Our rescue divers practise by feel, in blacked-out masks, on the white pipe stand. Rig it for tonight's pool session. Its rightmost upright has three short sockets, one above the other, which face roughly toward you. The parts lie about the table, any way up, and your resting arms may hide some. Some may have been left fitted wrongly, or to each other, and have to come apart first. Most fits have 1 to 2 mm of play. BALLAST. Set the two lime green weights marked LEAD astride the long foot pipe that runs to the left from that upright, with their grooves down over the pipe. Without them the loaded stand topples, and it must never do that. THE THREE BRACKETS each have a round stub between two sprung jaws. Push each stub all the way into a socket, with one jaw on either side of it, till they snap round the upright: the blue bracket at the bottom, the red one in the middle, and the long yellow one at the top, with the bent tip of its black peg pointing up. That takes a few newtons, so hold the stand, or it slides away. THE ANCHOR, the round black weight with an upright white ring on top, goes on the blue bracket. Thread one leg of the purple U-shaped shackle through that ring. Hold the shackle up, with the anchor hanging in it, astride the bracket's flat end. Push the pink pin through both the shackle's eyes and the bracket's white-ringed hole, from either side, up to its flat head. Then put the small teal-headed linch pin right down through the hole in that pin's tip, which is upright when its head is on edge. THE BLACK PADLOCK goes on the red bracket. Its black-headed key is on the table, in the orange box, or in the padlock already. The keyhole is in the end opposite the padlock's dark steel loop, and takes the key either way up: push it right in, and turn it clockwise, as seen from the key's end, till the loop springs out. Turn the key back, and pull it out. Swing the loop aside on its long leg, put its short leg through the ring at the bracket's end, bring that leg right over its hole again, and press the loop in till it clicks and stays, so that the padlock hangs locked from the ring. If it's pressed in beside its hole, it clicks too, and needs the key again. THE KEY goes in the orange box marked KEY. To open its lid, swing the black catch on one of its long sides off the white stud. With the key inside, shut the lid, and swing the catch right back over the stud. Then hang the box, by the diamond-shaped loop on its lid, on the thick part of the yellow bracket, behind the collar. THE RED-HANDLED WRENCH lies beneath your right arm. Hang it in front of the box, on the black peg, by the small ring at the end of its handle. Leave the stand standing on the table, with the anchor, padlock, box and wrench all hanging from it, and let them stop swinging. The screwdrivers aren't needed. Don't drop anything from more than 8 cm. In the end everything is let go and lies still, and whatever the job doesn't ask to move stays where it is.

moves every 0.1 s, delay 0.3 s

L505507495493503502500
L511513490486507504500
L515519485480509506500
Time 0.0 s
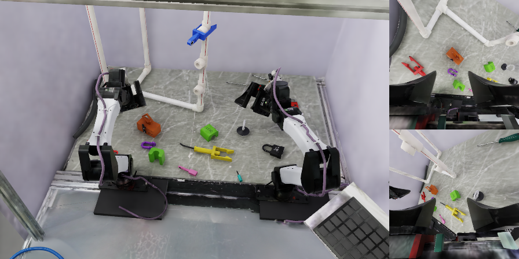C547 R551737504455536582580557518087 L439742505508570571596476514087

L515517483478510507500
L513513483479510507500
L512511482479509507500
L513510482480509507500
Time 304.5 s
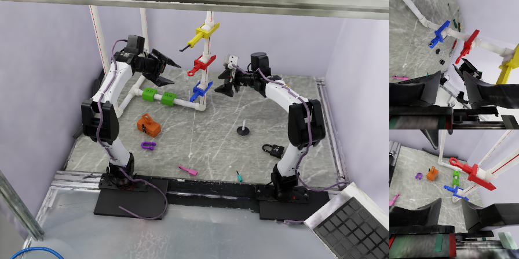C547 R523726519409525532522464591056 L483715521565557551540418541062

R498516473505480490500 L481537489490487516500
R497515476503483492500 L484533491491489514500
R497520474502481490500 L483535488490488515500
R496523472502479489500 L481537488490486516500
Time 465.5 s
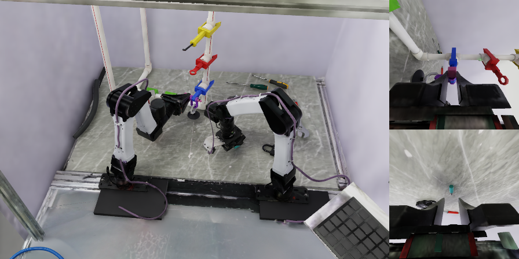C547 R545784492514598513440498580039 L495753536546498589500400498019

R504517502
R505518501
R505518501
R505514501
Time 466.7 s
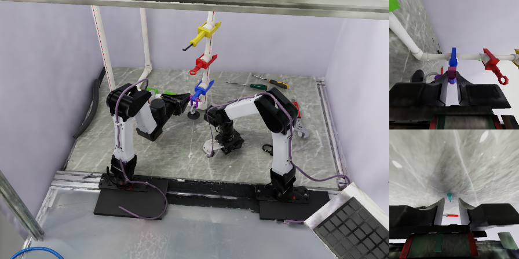C547 R545789493513598513441497581039 L495753536546498589500400498019

hold
hold
hold
R499500499500500500462
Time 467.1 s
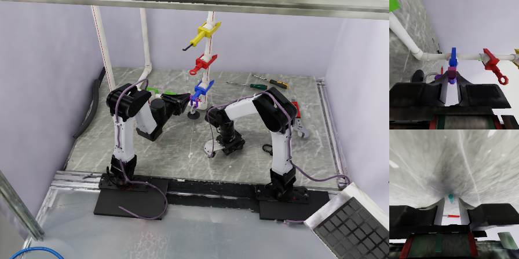C547 R547791493514598512442498581039 L495753536546498589500400498019

R499500499500500500462
R499500499500500500475
R500500500500500500490
R500500500500500500490
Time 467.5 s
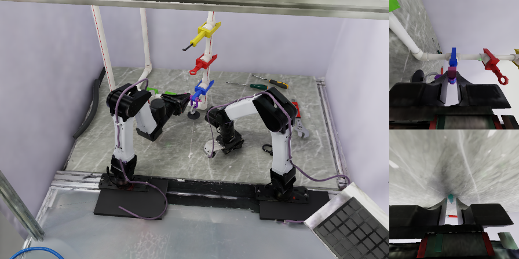C547 R547791493514598512442498581011 L495753536546498589500400498019

R500500500500500500490
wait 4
R500483499
R499466499500501501490
R499449496502505505490
R496435497505510511490
R492440499507514516490
R490452500506517518490
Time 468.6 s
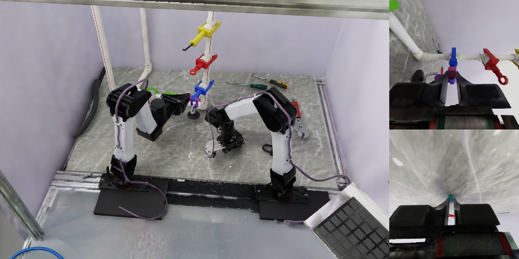C547 R547787492515598510442500582011 L495753536546498589500400498019

R487467502505519519490
R485474505504519520490
R480474510505519522490
R476471514507519525490
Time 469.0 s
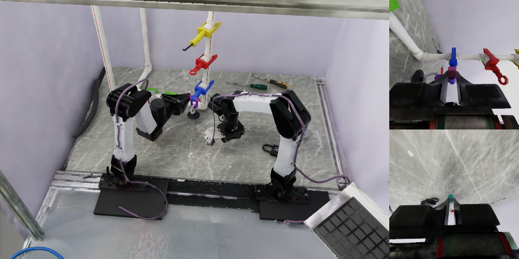C547 R545773492502599516454487588011 L495753536546498589500400498019

R471469519508519527490
R468468522509518528490
R467467524509518528490
R466465526509518529490
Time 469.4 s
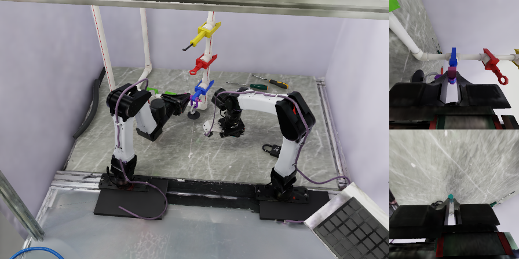C547 R543770492490598518473480594011 L495753536546498589500400498019

R465463527509517530490
R464460528509516531490
R464457530509515532490
R463455530509515532490
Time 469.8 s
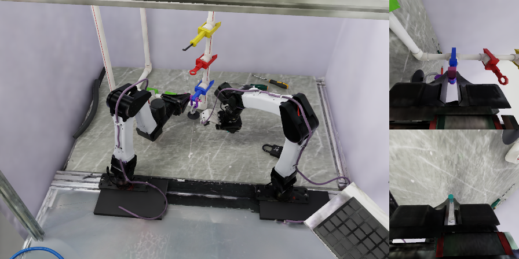C547 R537767496475594524494474596011 L495753536546498589500400498019

R463452532509514533490
R463449532509513534490
R463446533509512535490
R464443533510511535490
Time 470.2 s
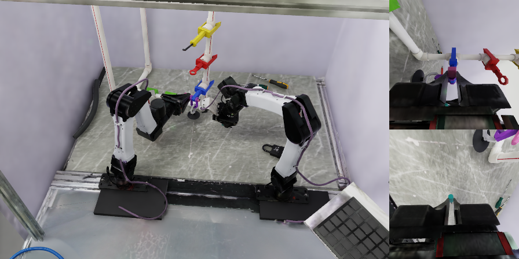C547 R531762501459586531514473595011 L495753536546498589500400498019

R464441532509510535490
R465440532509509535490
R467439531509508536490
R468438531509507536490
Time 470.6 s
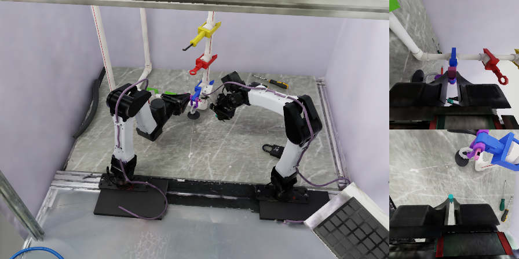C547 R524756507444573538532477592011 L495753536546498589500400498019

R469438530509505536490
R470441529508503535490
R471449528508501534490
R473459528507500532490
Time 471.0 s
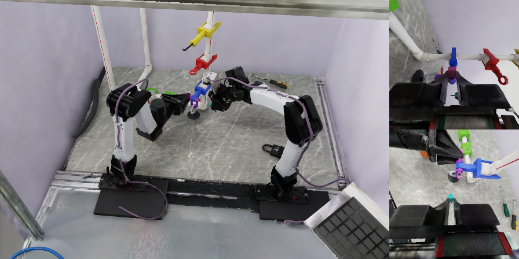C547 R517746515431555546546485587011 L495753536546498589500400498019

R478471521506499525490
R482481517505499519490
R484484514507499515490
R486486514507499513490
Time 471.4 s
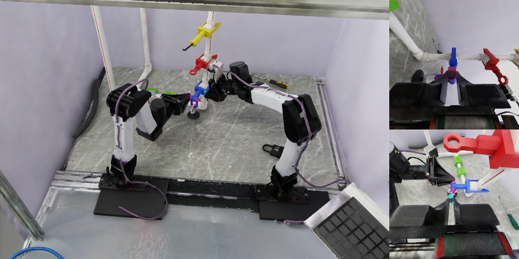C547 R511739521421535549552497586011 L495753536546498589500400498019

R488489513507499511490
R490489512506499509490
R493486510507499508490
R495487508507499507490
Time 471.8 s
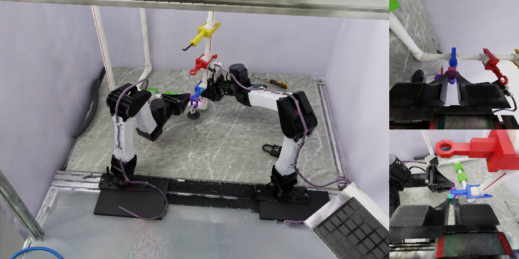C547 R508741524418528549552501586011 L495753536546498589500400498019

R496489506507499506490
R497493506506500505490
R497493506505500505490
R497490506505500504490
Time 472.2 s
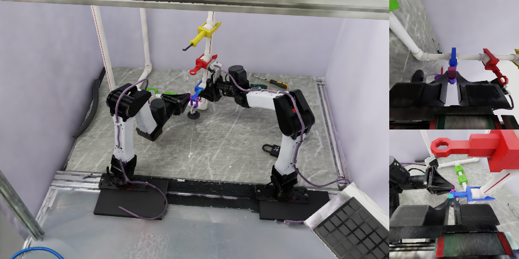C547 R507742525417525549551502586011 L495753536546498589500400498019

R497487506505500504490
R497486506506500504490
R497485506506500504490
R498486506506500504490
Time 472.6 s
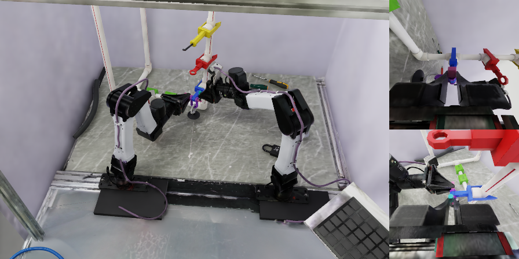C547 R507744525416525549551502586011 L495753536546498589500400498019

R498487505505500504490
R498490503503500503490
R499494502
R500498501
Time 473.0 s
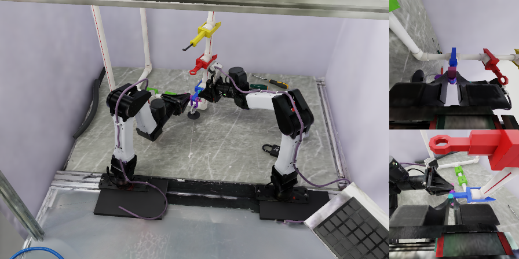C547 R506741526416522550551500586011 L495753536546498589500400498019

hold
hold
hold
hold
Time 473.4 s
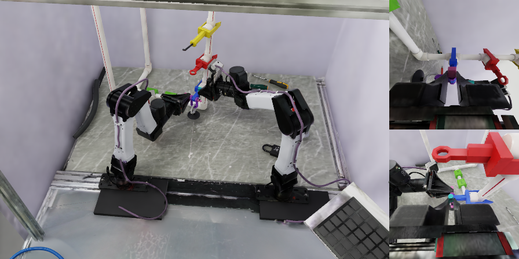C547 R506740526416519550551500586011 L495753536546498589500400498019

hold
R499502499
R498504499499500498490
R499505499
R499507499499500497490
R500506500499500497490
R500505499
R501504500
R500502500
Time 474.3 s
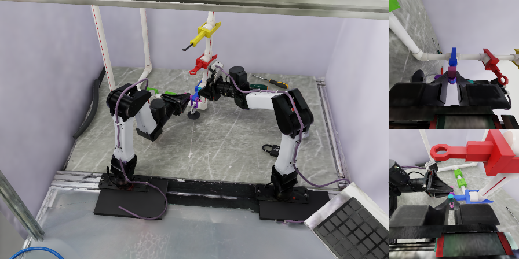C547 R506741527416520550551501586011 L495753536546498589500400498019

hold
hold
hold
hold
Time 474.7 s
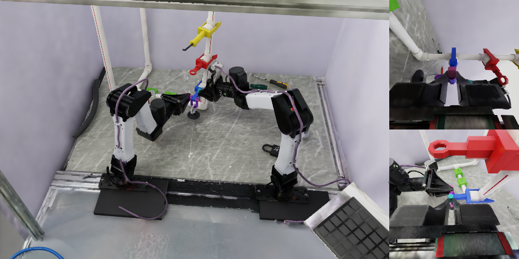C547 R506742526416521550551501586011 L495753536546498589500400498019

R500498502
R500496502
R500496502
R500497502
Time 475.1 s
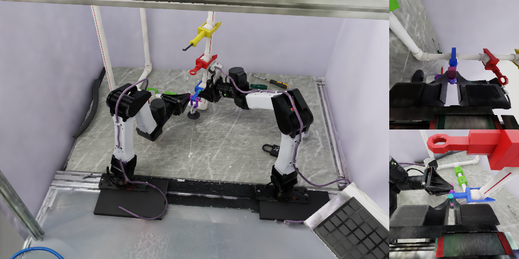C547 R506743526416523549551501586011 L495753536546498589500400498019

hold
hold
hold
R500500500501501502490
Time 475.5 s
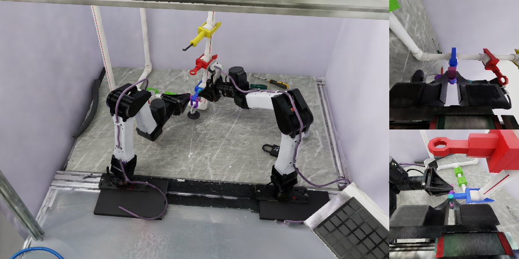C547 R506742526416522550551500586011 L495753536546498589500400498019

R500500501502501504490
R500500500502501504490
R501502499501501503490
R502507497
R502510497
R502510496497500501490
R502509496
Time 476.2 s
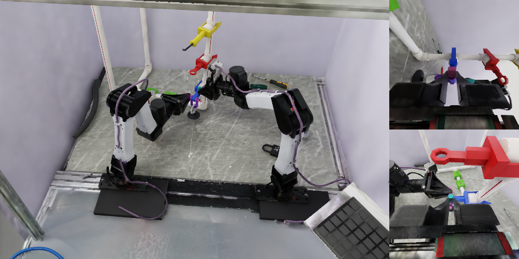C547 R506739528416518551551498586011 L495753536546498589500400498019

R501505498
hold
hold
hold
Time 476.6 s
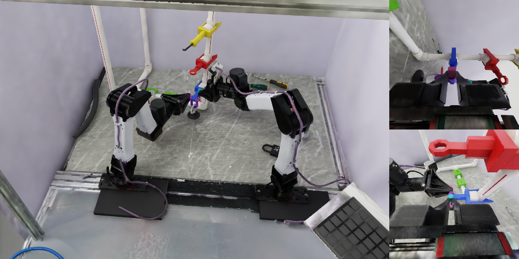C547 R506742527416519551552500586011 L495753536546498589500400498019

hold
hold
R500502500
R500503500500500498490
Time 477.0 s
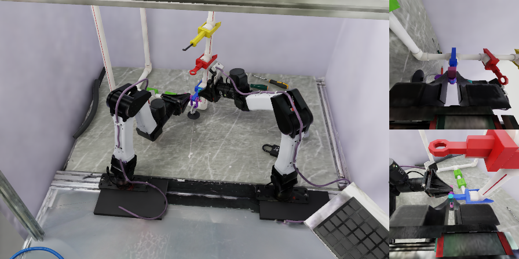C547 R506742527416518551552500586011 L495753536546498589500400498019

R500504499
R500504499
R501504500
R501503500
R501503501
R501502501
R501502501
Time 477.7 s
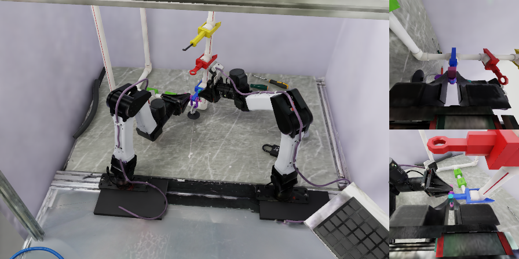C547 R506743527416519551552501586011 L495753536546498589500400498019

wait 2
R500503500
R499504499500499499490
R499506499
R499506499
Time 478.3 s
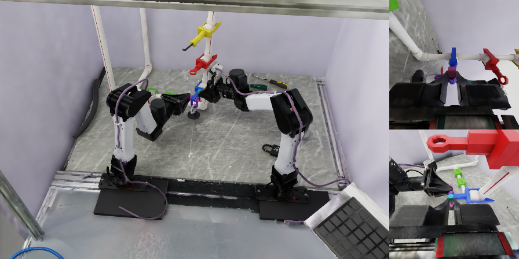C547 R506743527416519551552499586011 L495753536546498589500400498019

R500505499
R500504499
R500503500
hold
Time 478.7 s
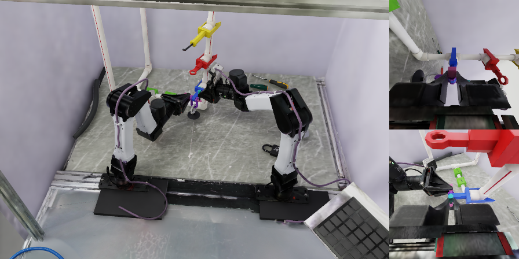C547 R506744527416520550551499586011 L495753536546498589500400498019

hold
hold
hold
hold
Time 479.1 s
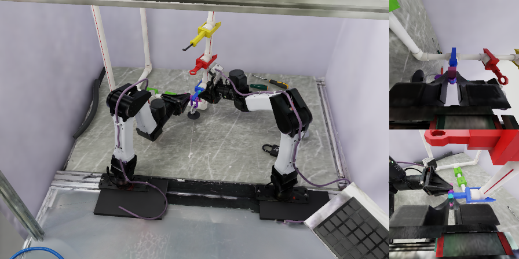C547 R506745527416520550551500586011 L495753536546498589500400498019

R499498500
R499498500
R500501500
R500504500
R500504500
R500506501
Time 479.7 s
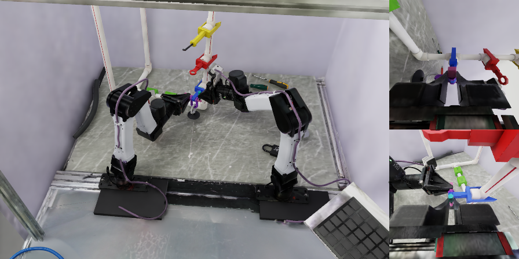C547 R506745527416520550551500586011 L495753536546498589500400498019

R501507501
R501506501
R500506500
R500506500
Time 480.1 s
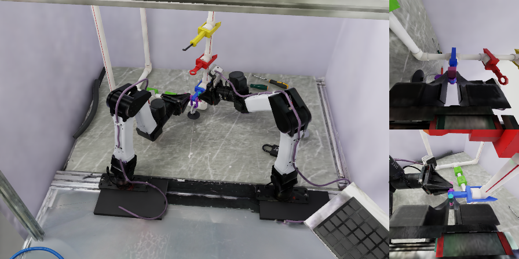C547 R506747527416520550551499586011 L495753536546498589500400498019

R500505500
R500503500
hold
hold
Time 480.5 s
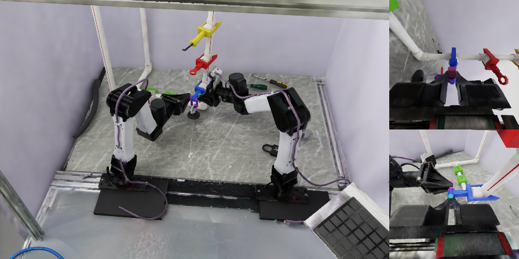C547 R506749527416520550551499586011 L495753536546498589500400498019

hold
R499499500500500500514
R499499500500500500512
R499499500500500501511
hold
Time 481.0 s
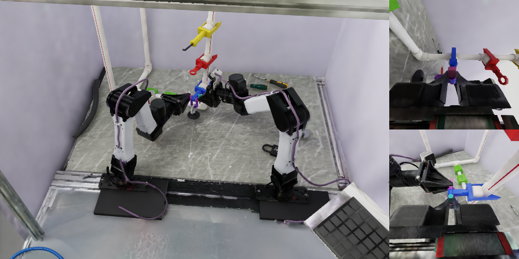C547 R506749527416520550551499586011 L495753536546498589500400498019

hold
hold
hold
hold
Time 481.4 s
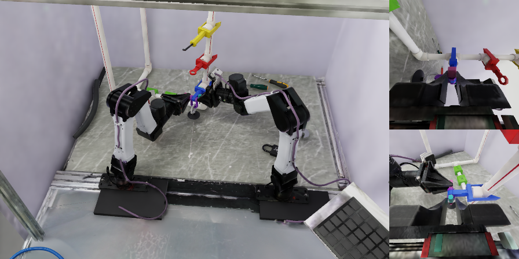C547 R506749527416519550551498586023 L495753536546498589500400498019

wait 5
L500500500500499500516
L500500500500499500516
L499500500500499500515
L499503501
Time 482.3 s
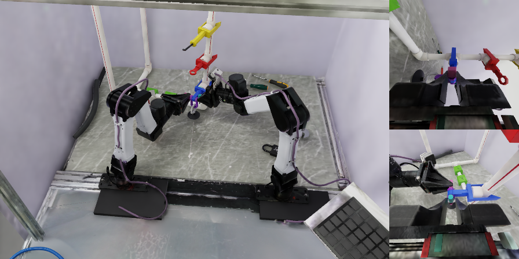C547 R506749527416519550551499586023 L495753536546498589500400498019

L499506500
L500506500
L499506500
L499505500
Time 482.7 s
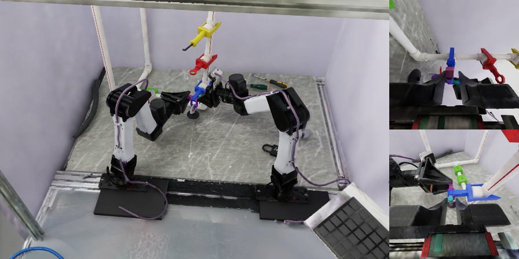C547 R506749527416519550551499586023 L494751536546496589498400496034

L500506500
L500505500
L500505500
L500505500
L500505500
L500504499
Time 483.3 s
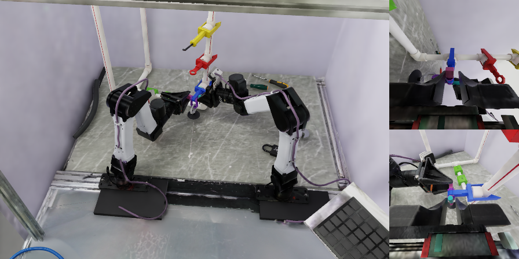C547 R506749527416519550551499586023 L494751536545496589498400496034

L500503500
L500502500
hold
hold
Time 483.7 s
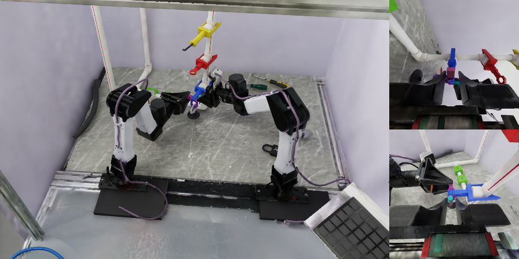C547 R506749527416519550551499586023 L494752536545497589499400497034

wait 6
R510498494 L496501489
R518497490 L492501482
R522494487 L489501476
R517484490 L491497482
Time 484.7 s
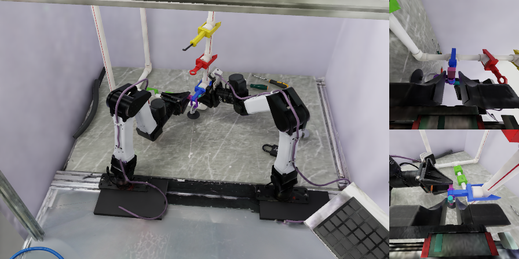C547 R506750527416519550551499586023 L494752536545498589499400498034

R512478490504498501500 L493494485503500498500
R510482489503497501500 L493494487503500498500
R511489488502497500500 L493496486
R512491489 L493494488
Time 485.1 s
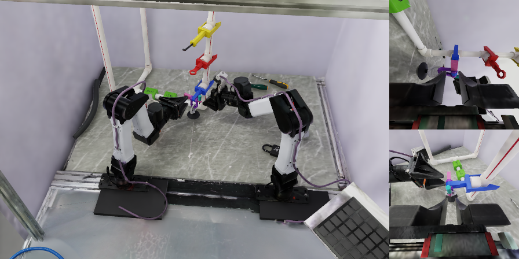C547 R512750524417520552553501585023 L492754530546500589500400499034

R510491489 L494493489503499498500
R509490489 L494494490
R509489490 L494495489
R509490491 L494495491
